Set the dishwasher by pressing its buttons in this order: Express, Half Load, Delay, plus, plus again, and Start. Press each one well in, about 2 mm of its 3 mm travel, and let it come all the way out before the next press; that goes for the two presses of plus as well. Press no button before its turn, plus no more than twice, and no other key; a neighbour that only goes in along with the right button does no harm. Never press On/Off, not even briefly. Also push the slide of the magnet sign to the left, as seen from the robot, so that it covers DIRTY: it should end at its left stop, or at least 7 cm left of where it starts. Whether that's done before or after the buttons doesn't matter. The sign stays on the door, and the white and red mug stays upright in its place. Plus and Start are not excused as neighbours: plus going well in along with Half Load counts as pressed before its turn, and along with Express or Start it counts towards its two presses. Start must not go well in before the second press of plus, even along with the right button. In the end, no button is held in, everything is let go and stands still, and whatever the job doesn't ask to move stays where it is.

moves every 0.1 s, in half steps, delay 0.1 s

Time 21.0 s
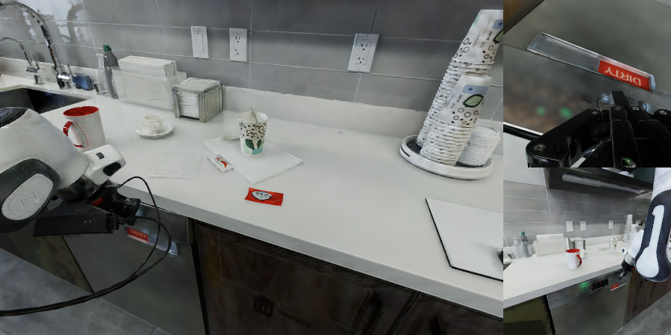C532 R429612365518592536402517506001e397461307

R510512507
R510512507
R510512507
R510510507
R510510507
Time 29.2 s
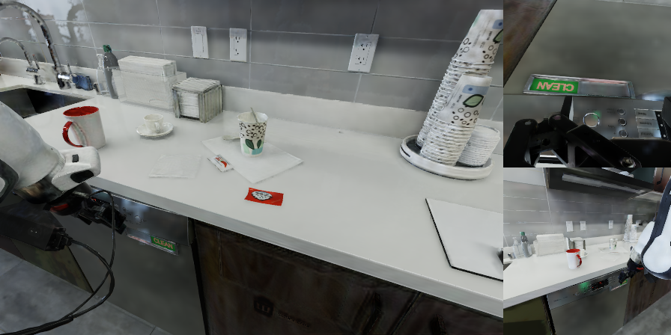C532 R420607354514594532405504531088e395453295

hold
hold
hold
hold
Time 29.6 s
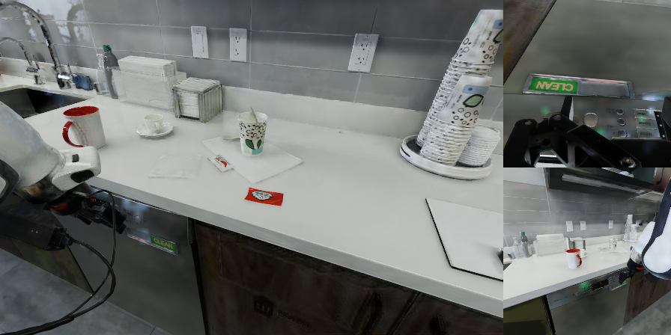C532 R420607354514594532405503531088e395453295

hold
hold
hold
hold
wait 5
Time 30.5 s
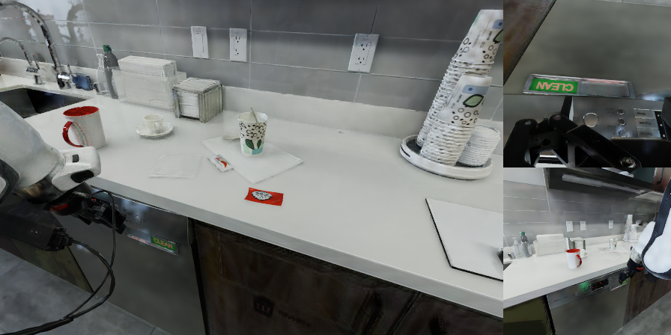C532 R420607354514594532405503531088e395453295

done
